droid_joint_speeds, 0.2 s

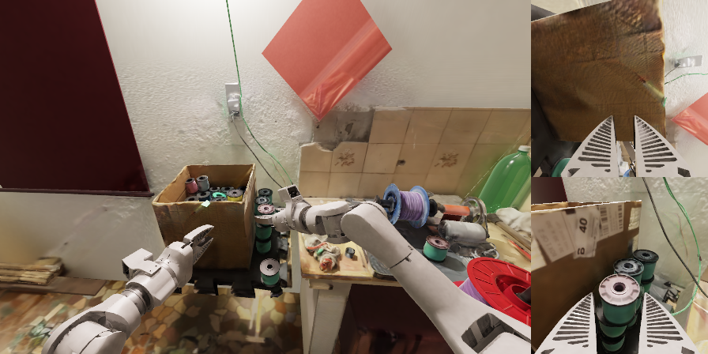R joints -49 -25 -29 -112 41 -55 -11, 520 22 136, 73 47 -50, 54 -84 0, 79. L joints 109 18 -12 -134 -109 15 16, 366 198 182, 93 -31 -18, 14 -14 98, 31. Base. Camera -118 27 613, 89 0 -45, 0 -100 0

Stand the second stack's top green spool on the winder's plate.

[-0.01, 0.01, -0.01, 0.00, -0.03, 0.07, 0.00, 0.67, 0.00, 0.00, 0.00, 0.00, 0.00, 0.00, 0.00, 0.74, 0.000, 0.000, 0.00]
